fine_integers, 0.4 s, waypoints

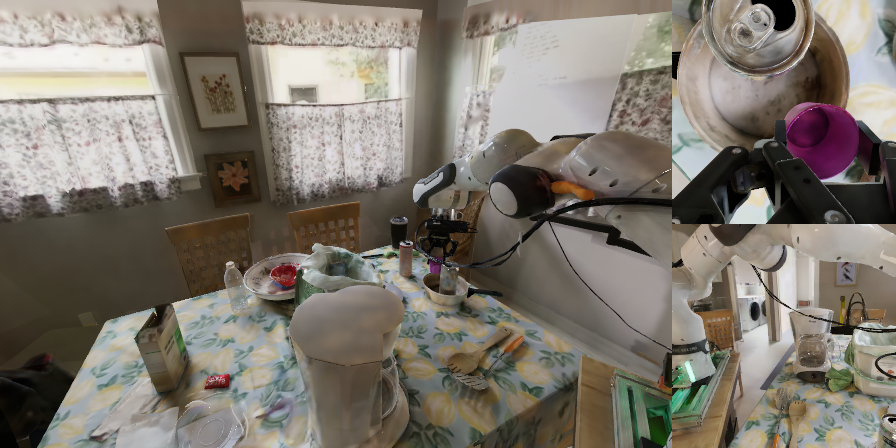R 573 -445 122, -2 19 -98, 89 45 7, 51. Camera 228 477 663, 63 -69 -36, -75 -66 -7
57282,-44480,12241,-15653,-25790,-2311,5072

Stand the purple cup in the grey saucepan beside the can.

55257,-45849,8021,-15298,-26045,-2634,3629
